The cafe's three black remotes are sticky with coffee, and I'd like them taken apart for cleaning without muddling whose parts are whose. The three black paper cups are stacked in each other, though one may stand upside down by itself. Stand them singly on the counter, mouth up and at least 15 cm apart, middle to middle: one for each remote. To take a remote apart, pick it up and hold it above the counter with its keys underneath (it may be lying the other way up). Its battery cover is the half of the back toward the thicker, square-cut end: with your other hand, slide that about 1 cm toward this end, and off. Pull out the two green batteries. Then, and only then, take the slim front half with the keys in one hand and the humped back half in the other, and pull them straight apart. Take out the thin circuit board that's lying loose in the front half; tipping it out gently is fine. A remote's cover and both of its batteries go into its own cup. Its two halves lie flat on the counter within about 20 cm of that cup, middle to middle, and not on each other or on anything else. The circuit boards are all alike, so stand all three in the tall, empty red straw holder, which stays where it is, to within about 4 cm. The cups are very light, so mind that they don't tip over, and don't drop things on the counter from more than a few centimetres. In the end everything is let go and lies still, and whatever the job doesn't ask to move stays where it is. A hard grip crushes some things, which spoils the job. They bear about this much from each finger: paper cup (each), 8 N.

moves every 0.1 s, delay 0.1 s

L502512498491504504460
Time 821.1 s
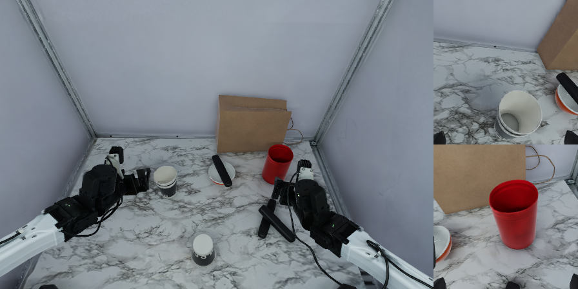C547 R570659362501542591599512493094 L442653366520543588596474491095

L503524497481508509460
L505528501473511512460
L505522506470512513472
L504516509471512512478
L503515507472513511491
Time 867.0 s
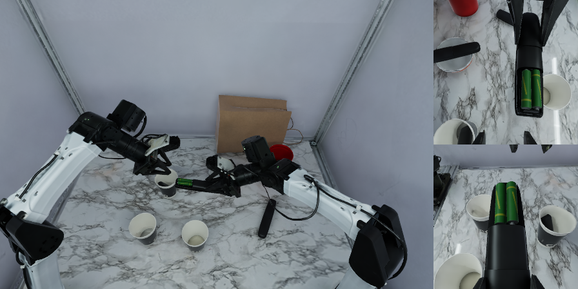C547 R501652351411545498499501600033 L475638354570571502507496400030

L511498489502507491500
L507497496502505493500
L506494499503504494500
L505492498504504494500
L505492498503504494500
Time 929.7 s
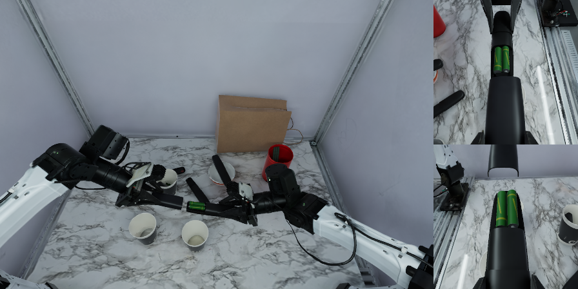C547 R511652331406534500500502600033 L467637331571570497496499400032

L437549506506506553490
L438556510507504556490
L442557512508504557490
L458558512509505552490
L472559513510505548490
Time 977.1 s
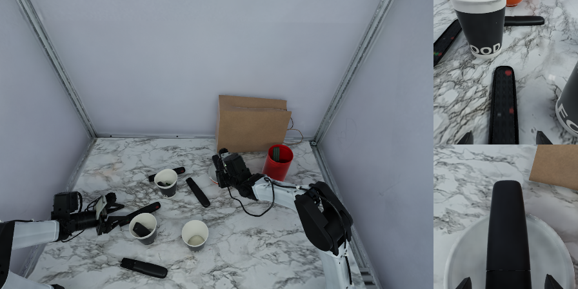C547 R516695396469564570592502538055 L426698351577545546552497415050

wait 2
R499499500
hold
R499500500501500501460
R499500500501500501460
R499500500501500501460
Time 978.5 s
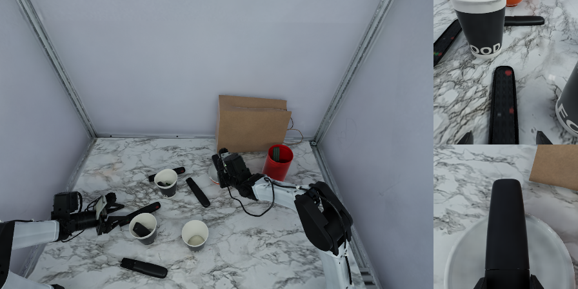C547 R516695397469563571592502539032 L426698351577545546552497415050

R500501498
R501501498
hold
hold
hold
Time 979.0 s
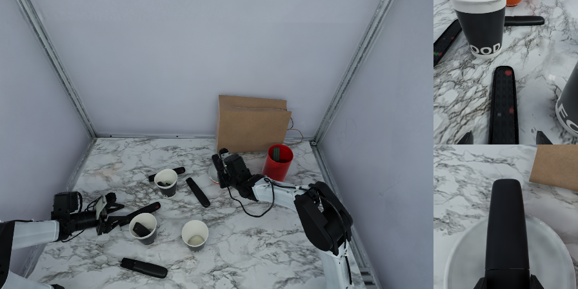C547 R516695397469563571592503539032 L426698351577545546552497415050

R499487497498498499490 L509494504496503501500
R498473494497496498490 L518487508492505502500
R491462484499485501490 L532471517491510503500
R486451475502473504490 L544461519491513504500
R484439460505460507490 L550456515490514504500
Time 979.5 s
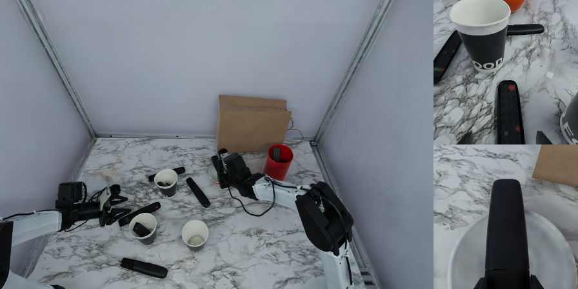C547 R514693393463565566589503546032 L432688359579547540545500411050

R488433449507452509490 L550457510489513505500
R492432444507448510490 L549461503488512505500
R496434443507447510490 L548462499488512506500
R497438441506447510490 L547463494488512506500
R498443436505446510490 L546463491489512506500
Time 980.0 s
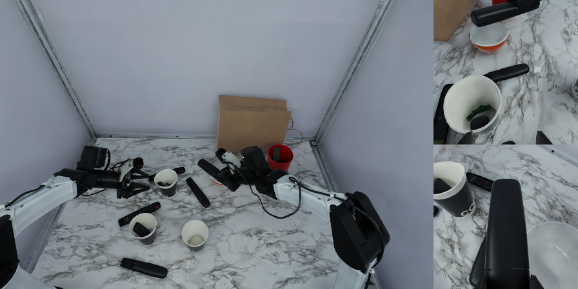C547 R512673377427556539551507586032 L453666367583551524527501404050

R497444441505451510490 L544464486490512506500
R496438449506455511490 L543466483490511506500
R497439466508467511490 L542468480491511506500
R498445478509476509490 L541469478492511506500
R501464486505485506490 L537472478494510506500
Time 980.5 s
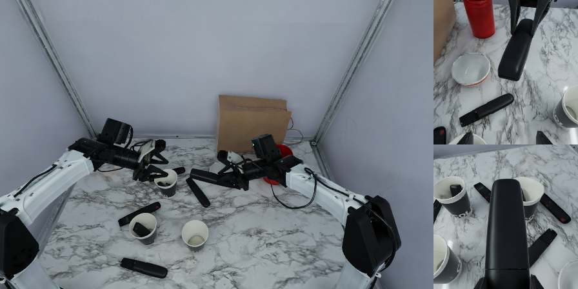C547 R509657363412548505506502600032 L473646366584554509511499401050

R503477489502490504490 L533475478495509506500
R504485492500494503490 L526481481496507504500
R504488495499496503490 L521486485498506503500
R504487496499497503490 L512495489498504503500
R504487497499497503490 L506501492497502503500
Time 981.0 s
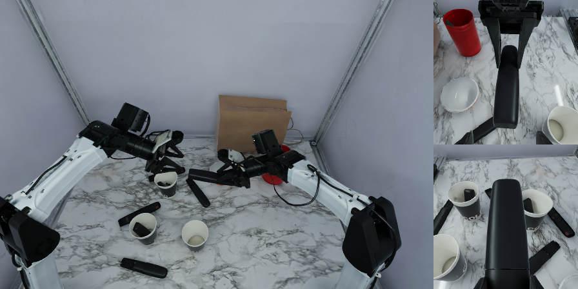C547 R509656362412547501502501600032 L482637363583555503503500400050

R503487497500497503490 L503504492497502502500
R501489498500498503490 L502504493498502502500
R500493498 L503503493
R500497498 L503502494
R499498499 L503502495
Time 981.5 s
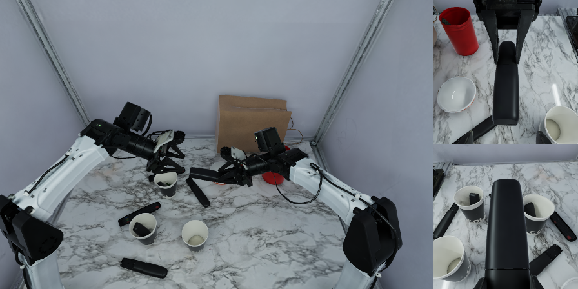C547 R510653361411545498499502600032 L482638362582557501502498400050

R500498499 L503501496
R500498500 L501500498
hold
R500498500
hold
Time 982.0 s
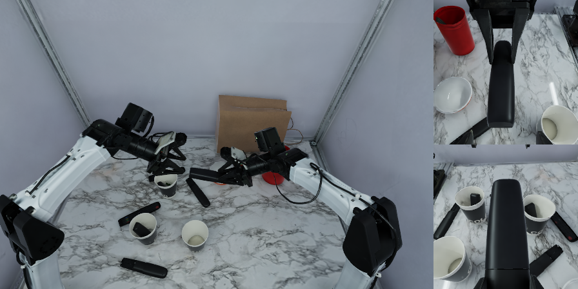C547 R510653361411545498499502600032 L483639361582557500501498400050

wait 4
L510507504501500500500
L521514508503500500500
L527520508
L530524506501500500500
L522523503499500501500
L516522501497499501500
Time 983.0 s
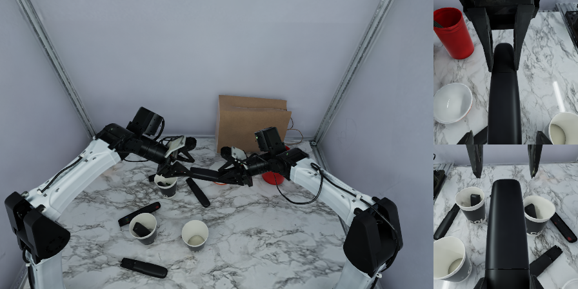C547 R510652361411545499499502600032 L491644361582558499498501400050

L508516501497498501500
L504511501497498500500
L503507501
L502506501
L501507501
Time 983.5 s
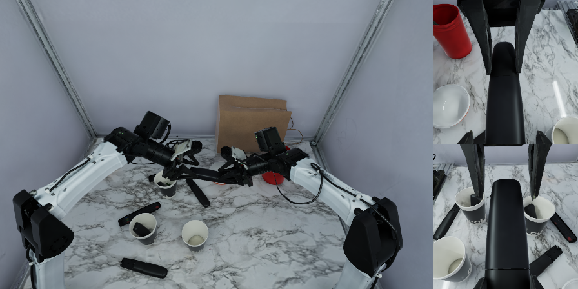C547 R510652361411545499499502600032 L493646362581558499499500400050

L501507500
L501506500
hold
hold
hold
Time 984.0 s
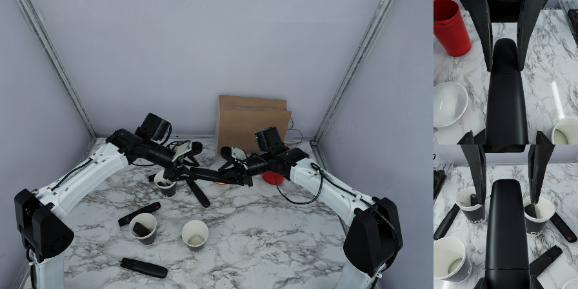C547 R510652361411545499499502600032 L493648362581558499500498400050

hold
hold
hold
hold
L500499499500501501460
L500499499500500500460
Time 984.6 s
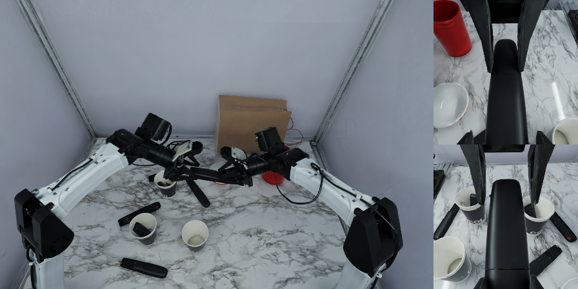C547 R511652361411545499500502600032 L493648362581558499500498400037

L500499499500500500464
L500499499501500500469
L500499499501500500469
L499499499501500500469
hold
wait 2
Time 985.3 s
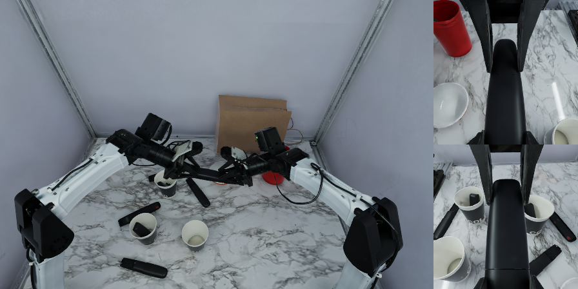C547 R511652361411545499500502600032 L493648362581558499500498400033

hold
L499499499
L499498499
L499498499
L499499498
L499498499
L499498499
